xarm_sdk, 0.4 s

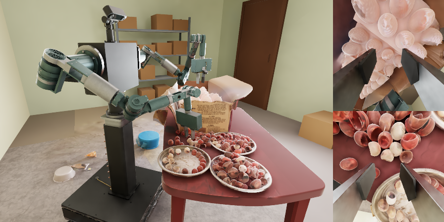R 468 27 72, 8 11 -99, 90 -45 2, 39. L 450 374 327, 0 0 -100, -58 -82 0, 40. Camera 672 -925 578, -32 88 -34, 94 34 0
right.set_servo_cartesian([467.9, 27.0, 71.7, 178.9, -7.9, 63.7])
right.set_gripper_position(418)
left.set_servo_cartesian([450.3, 373.8, 326.5, 179.9, 0.1, -35.2])
left.set_gripper_position(427)

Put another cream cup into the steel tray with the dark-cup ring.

right.set_servo_cartesian([468.4, 28.2, 60.6, 178.9, -8.4, 64.1])
right.set_gripper_position(404)
left.set_servo_cartesian([450.3, 373.6, 326.6, 179.9, 0.1, -35.2])
left.set_gripper_position(426)
